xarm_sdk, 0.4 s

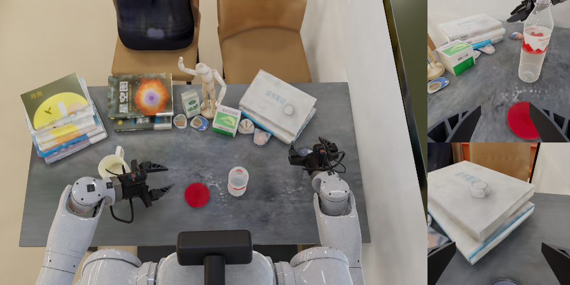R 442 -303 92, 86 11 -49, 13 -99 0, 89. L 313 151 155, 32 -79 -52, -93 -38 0, 61. Camera 13 -9 1305, 34 1 -94, -1 -100 -2
right.set_servo_cartesian([441.5, -303.1, 91.9, 179.5, -60.6, 8.1])
right.set_gripper_position(846)
left.set_servo_cartesian([312.7, 150.6, 154.6, -179.8, -59.0, -68.0])
left.set_gripper_position(577)

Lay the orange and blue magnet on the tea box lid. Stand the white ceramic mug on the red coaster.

right.set_servo_cartesian([430.4, -307.2, 86.0, 179.7, -60.1, 8.4])
right.set_gripper_position(850)
left.set_servo_cartesian([311.2, 173.3, 153.5, -179.4, -57.4, -66.2])
left.set_gripper_position(568)
